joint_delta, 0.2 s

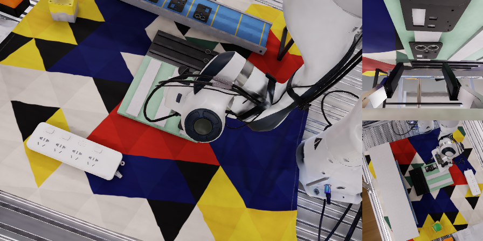R joints 15 15 -8 -152 -72 132 26, 359 -87 51, 2 -74 -67, 100 4 -1, 66. Camera 399 423 743, -1 -49 -87, -94 -30 18

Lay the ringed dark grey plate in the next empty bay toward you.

R500550493523468512537501
